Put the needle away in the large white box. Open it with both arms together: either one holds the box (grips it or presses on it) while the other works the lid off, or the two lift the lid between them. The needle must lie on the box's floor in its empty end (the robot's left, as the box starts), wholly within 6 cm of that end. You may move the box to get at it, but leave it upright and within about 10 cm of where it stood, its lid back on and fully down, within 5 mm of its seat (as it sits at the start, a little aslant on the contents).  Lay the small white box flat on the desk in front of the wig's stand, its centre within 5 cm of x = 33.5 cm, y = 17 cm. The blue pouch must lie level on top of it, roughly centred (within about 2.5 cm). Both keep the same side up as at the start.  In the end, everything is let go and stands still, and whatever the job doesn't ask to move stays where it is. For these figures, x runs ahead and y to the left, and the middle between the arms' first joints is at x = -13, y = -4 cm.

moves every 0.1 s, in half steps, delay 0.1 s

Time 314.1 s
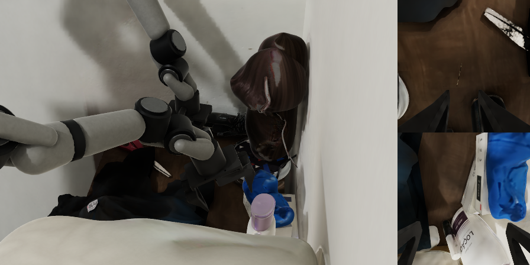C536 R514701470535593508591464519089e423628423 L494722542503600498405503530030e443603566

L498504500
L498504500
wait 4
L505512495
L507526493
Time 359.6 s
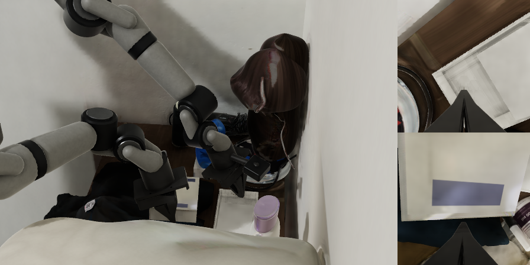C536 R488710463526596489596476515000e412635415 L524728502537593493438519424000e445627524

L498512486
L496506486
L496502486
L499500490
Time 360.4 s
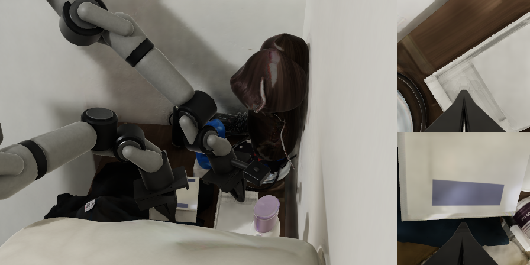C536 R488710463526596489596476515000e412635415 L523730500536593492437518424000e444630521

hold
hold
L502498502500500500514
L502500502500500500510
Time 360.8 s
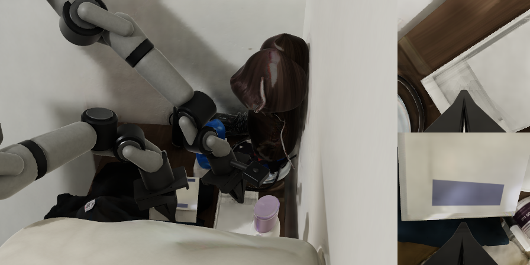C536 R488710463526596489596476515000e412635415 L523730500536593491437518425001e444629521

L500500500500500500506
hold
hold
hold
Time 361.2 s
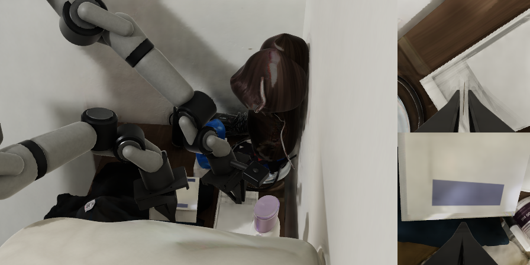C536 R488710463526596489596476515000e412635415 L523730500536593491437517425009e444629522

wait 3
L500498500
L494476501
L488454504
L477438523
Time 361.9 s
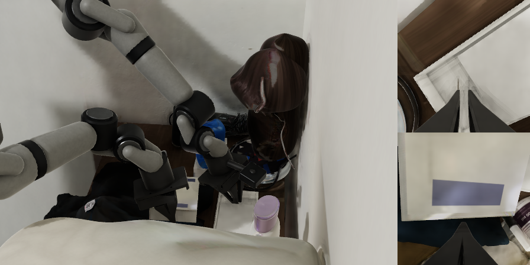C536 R488710463526596489596476515000e412635415 L519728498534593490435516426009e445624527

L464436543
L451448551
L452456549
L453462541
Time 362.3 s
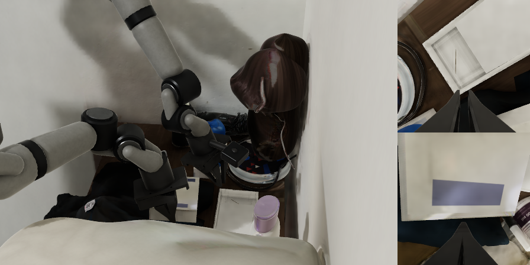C536 R488710463526596489596476515000e412635415 L510719504535593491436517425009e448611540

L449474537494496501500
L452482535488494502500
L468490531492494501500
L475500524486492504500
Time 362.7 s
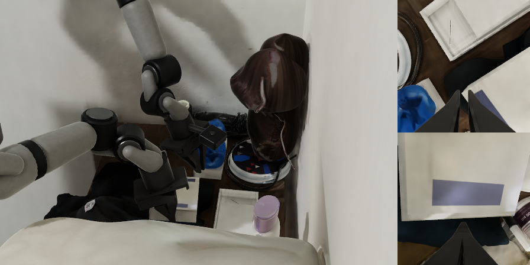C536 R488710463526596489596476515000e412635415 L499715511534593487437512423009e446603551

L476506513478492505500
L472510514479492507500
L486506512488494504500
L482510504489496506491
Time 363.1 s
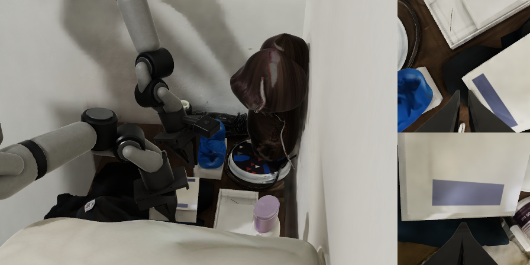C536 R488710463526596489596476515000e412635415 L496715513535591478441503420009e445601557

L482510500487498506491
L480512505489496506500
L483510506490496503500
L482510502488496504500
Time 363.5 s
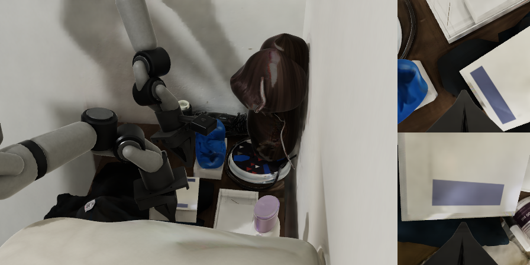C536 R488710463526596489596476515000e412635415 L494716514533590472443496418000e444602561

L480510505489496506500
L484510504491498505500
L490506501494500503500
L494504499
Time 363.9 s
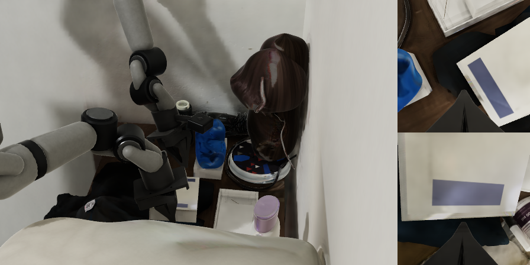C536 R488710463526596489596476515000e412635415 L492717515532589468444490417000e444603563

L494502497
L494502497
L494502499
hold
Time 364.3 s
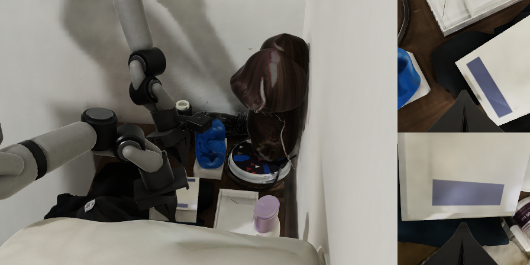C536 R488710463526596489596476515000e412635415 L491717514532589467444490418000e444603563

hold
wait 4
R493502507 L500518500
R488504512 L500534498498500498500
R489502512 L498538498
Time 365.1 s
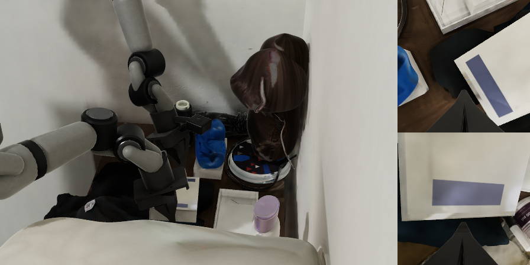C536 R487711463525596489596476515000e412635415 L491720515532589467445489417000e444605563

R493500511 L495532493
R499500508 L501524490
R499502510 L502520488
R500502516 L501508482
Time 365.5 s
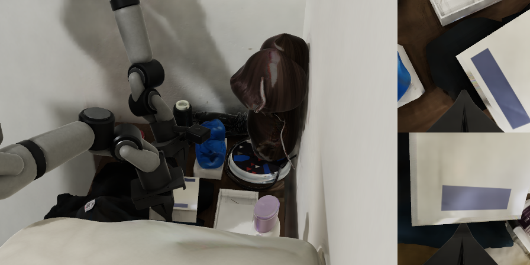C536 R486711464525596489596476515000e412636415 L490726515532589467445489417000e445609562

R499506518 L501498478
R499508522 L503492477
R499510520 L505490475
R497504519 L505484475
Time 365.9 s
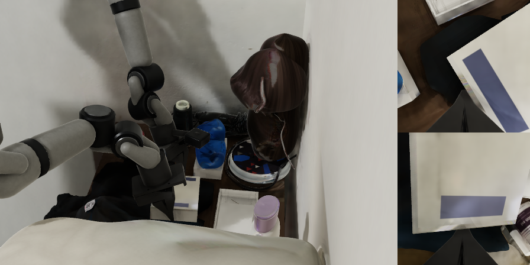C536 R487711467526596488596475514000e413637416 L490727514532589468445490417000e445610562

R496498517504496501500 L505480475
R500492512506496501500 L505470477500502500500
R500486512506496501500 L509460479504502499500
R496490517 L513468478
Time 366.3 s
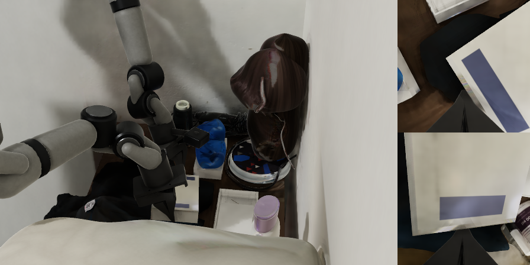C536 R487710466526596489596476514000e413637416 L489724514531590470445491417000e445609561

R497494519 L511480478
R495498519 L503490479
R495498519 L503490479
R495498519 L503490479
R496498517 L503490479
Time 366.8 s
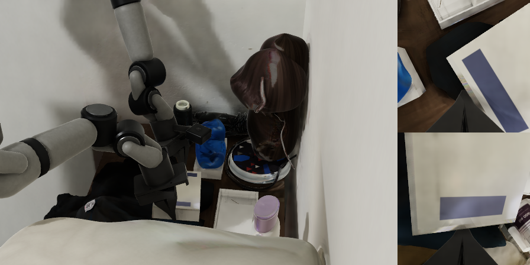C536 R488710466526596489596475514000e413636416 L490723514531591471445493417000e445607561

R496498515 L503490479
R496498515 L501492480
R496500515 L501492480
R496500517 L501492480
R496498515 L501492480
R496500515 L501494480
R496500517 L500494482
R496500517 L500494482
R496500517 L500494482
R496500517 L500494482
R497500519 L500494482
R496500517 L500494482
R496500517 L500494484
R497500519 L500494482
R496500517 L500494482
R496500517 L500494482
R520502515503500495500 L530496482497504494500
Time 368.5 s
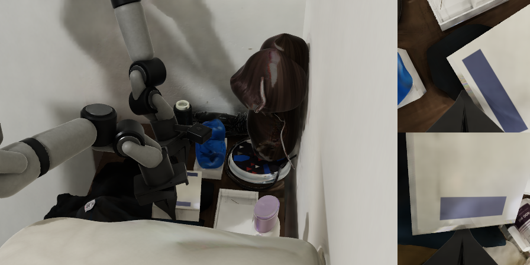C536 R488709465526596489596475514000e413637416 L491722514532590471445493417000e445607560

R545506516505504491500 L560496480497508490500
R535508517503502494500 L546496480497508492500
R533506518503500494500 L534502481497508496500
R534508515503500494500 L536506481497510496500
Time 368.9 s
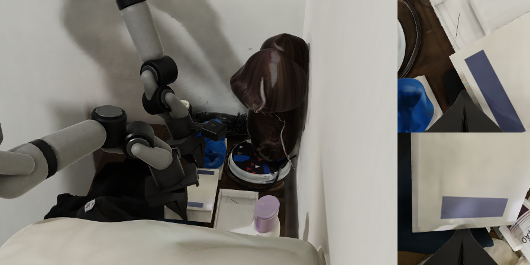C536 R494710465530595489595472510000e415639419 L502721513537588471443497418000e446608558

R538506515503502492500 L540504480497508494500
R525502517503500494500 L518504481498506498500
R521502517501498496500 L508508483498506500500
R522502515501498496500 L511508480498506500500
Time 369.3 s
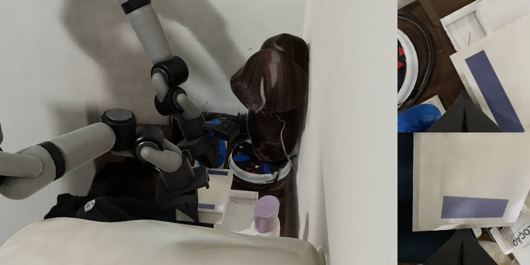C536 R500712465532594489595469508000e416641421 L509721513540587470441500419000e447610555

R524500515501500494500 L513504480498506500500
R520498515503500494500 L509504481498506500500
R514500516 L503506481498506500500
R512500514 L501508482496506501500
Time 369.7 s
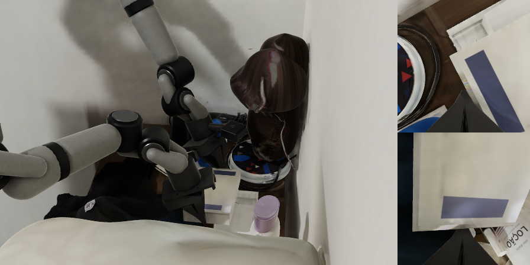C536 R503712465534593488594466506000e418642423 L514721513541586471440501420000e447612553

R512500514501498496500 L500506482496506501500
R514500516 L502506484
R514500514 L503506481
R512500514 L500504482
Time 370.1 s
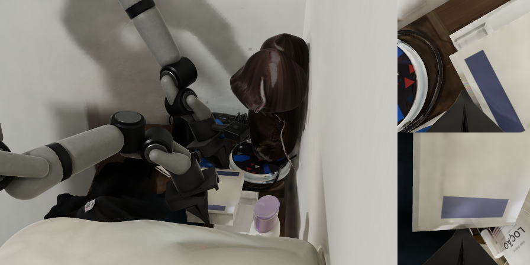C536 R505712465535593488594465506000e418643423 L516721513542586470439502421000e448613552

R506500515 L494504483
R504498516 L492506483
R504498516 L492506483
R504498516 L490506483
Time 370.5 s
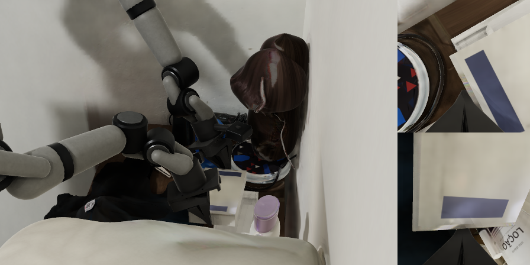C536 R505712465535593488594465506000e419643424 L517721513542586470439502421000e448613552

R504498516 L490506483
R504498516 L490506483
R504498516 L490506483
R504498516 L490506483
R504498516 L490506483
R504498516 L490504483
R504498516 L490506483
R504498516 L490506483
R504498516 L490506483
R526498515499492496500 L503510481496500501500
R546500512499488494500 L519514479494496501500
R548500512499488494500 L519518479494496501500
R540502513499490496500 L511522478494496501500
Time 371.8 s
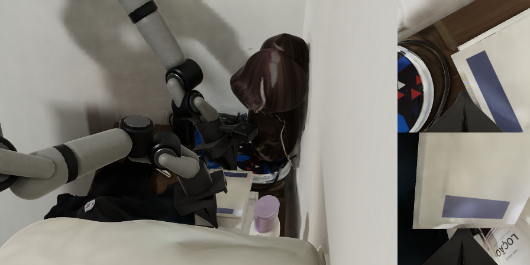C536 R511714464536593489593465510000e420643426 L522722512544584470442501418000e448616550

R524508515499494496500 L498528482
R512512516 L490532483
R508514517 L489528481496504503500
R506516513 L493524481
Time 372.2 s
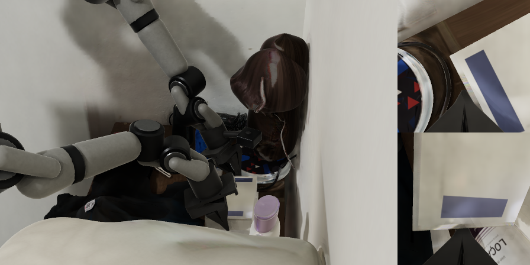C536 R514716464538592488592463512000e421644428 L522726512545584470444501417000e448620548

R507510509 L497514476
R511502505 L500506474
R513500504 L500506472
R511502507 L498508474499504504500
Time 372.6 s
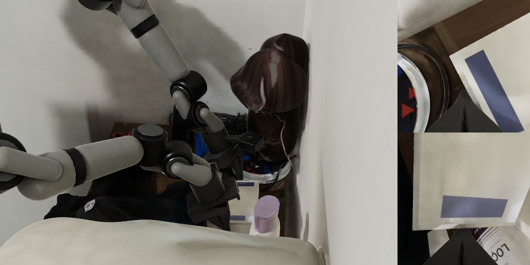C536 R516717462538592488592463512000e422645429 L524727510545584470444501417000e448623545

R506504511501498504500 L493514479497504508500
R504504516 L491516481497506508500
R502504518503498506500 L488516484497506508500
R502502518503498506500 L488516484495504509500
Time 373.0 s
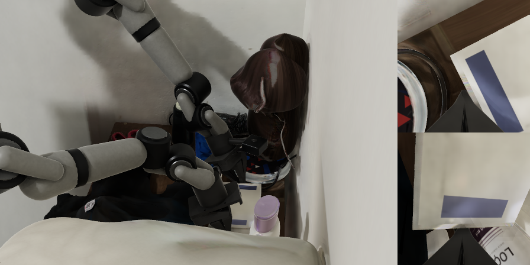C536 R516719462536593488593466512000e422645430 L525729510542585469443499418000e448624543

R502502518501498506500 L487518482495504509500
R502502518501498506500 L488518484497504508500
R502500518 L488512484497504506500
R502498516 L488508484497504505500
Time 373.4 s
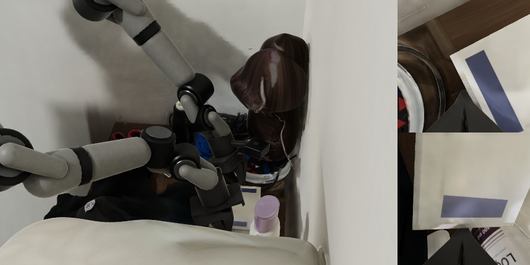C536 R516720462532594487595470511000e424645431 L524730510539587468443496418000e448626541

R502498516 L488506484
R502498518 L488506484
R502498516 L490506483
R502498516 L490506483
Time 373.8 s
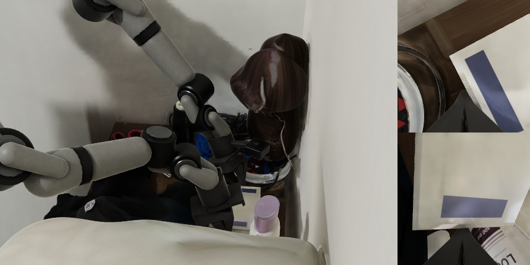C536 R516720462531594487595470511000e424645431 L524731510538587468442496418000e448626541

R502498514 L490506483
R502498512 L487506482
R502498512 L487506482
R502498514 L487506482
R502498512 L487506482
R502500512 L487506482
R502500512 L487506482
R500500512 L487506482
R500498512 L487506482
R500498514 L489506481
R499508510504498499500 L487508482500504502500
R499516508508498501500 L487508482504504501500
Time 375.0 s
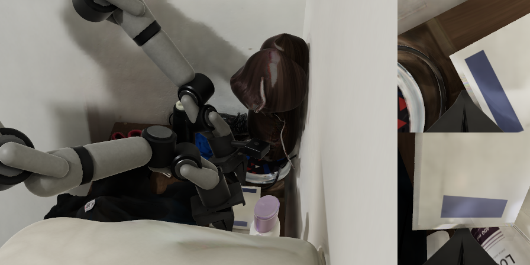C536 R516719462532594488595470511000e424645431 L524731510538587469442496418000e448626540

R499522506510498501500 L487508480508504503500
R494530503508500501500 L487510478508504503500
R492532503508500501500 L489510477508504501500
R493530505508498503500 L487510480508504503500
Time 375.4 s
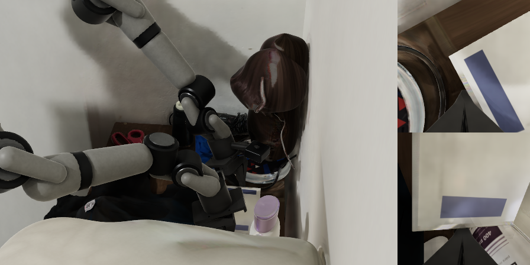C536 R516723461532594492595469509000e423647431 L524731510538589475442501418000e448627538

R494520497506498501500 L490508487505504503500
R494510489 L491506493
R496504482 L493508509
R494502473 L495508521
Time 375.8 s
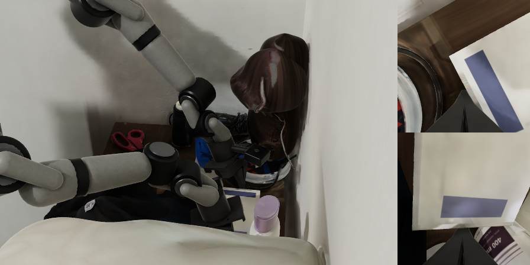C536 R516725460531595495595469510000e422648430 L524732508537590475442502419000e448626537

R493492477 L498494529
R493482479 L499482535
R498460482 L506460531
R497448480 L511444533506498497500
